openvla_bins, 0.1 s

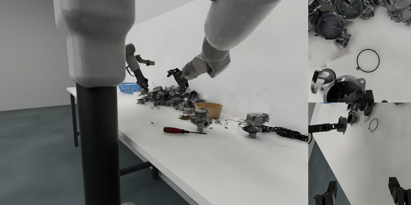R 89 -85 814, -29 18 94, 56 83 1, 72. L -46 -75 1133, 43 85 30, 60 -1 -80, 5. Camera 259, 0 -98 -19

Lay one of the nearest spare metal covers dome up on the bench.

124 125 133 132 126 139 254 129 124 119 124 136 117 0
